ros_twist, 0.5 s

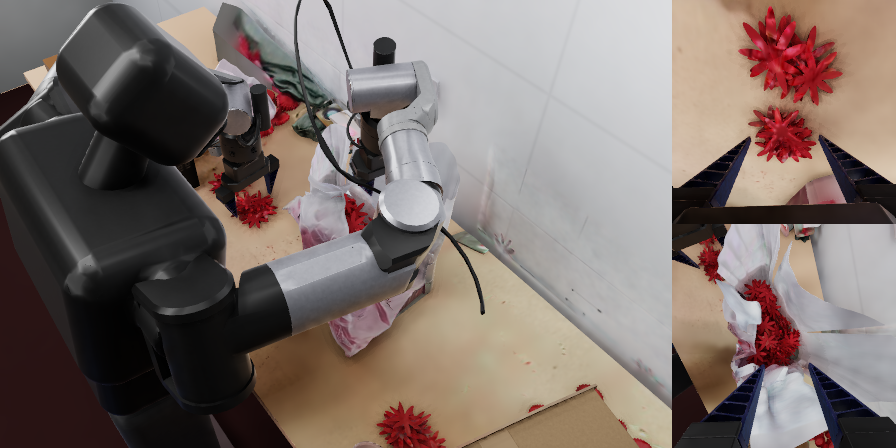R 479 5 269, 18 22 -96, 96 -26 12, 64. L 357 326 28, 0 -1 -100, 99 14 0, 102. Camera -114 -619 1141, 40 52 -75, 80 -61 0

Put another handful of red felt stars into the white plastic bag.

right_twist: {linear: {x: 0.000, y: 0.000, z: 0.000}, angular: {x: 0.00, y: 0.00, z: 0.00}}
right_gripper: {position: 0.064}
left_twist: {linear: {x: -0.002, y: -0.001, z: -0.019}, angular: {x: 0.00, y: 0.00, z: 0.00}}
left_gripper: {position: 0.103}
